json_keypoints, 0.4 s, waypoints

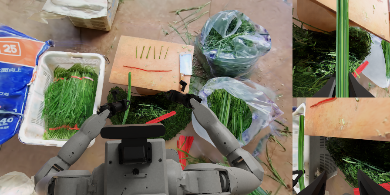R 494 -190 103, 49 59 -64, -7 -70 -71, 44. L 463 64 70, 45 -58 -68, -7 -78 62, 17. Camera 40 -33 1367, 33 -1 -94, -5 -100 0
{"right": {"points": [435.3, -260.8, 180.2, 496.2, -167.1, 126.0, 491.6, -211.9, 80.9]}, "left": {"points": [408.7, 133.5, 151.9, 461.3, 49.7, 81.6, 464.1, 78.4, 59.0]}}

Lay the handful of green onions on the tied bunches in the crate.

{"right": {"points": [394.7, -401.9, 186.6, 454.2, -323.9, 110.4, 446.9, -378.2, 76.4]}, "left": {"points": [428.6, 272.9, 166.4, 482.4, 211.6, 77.0, 485.5, 240.7, 64.6]}}
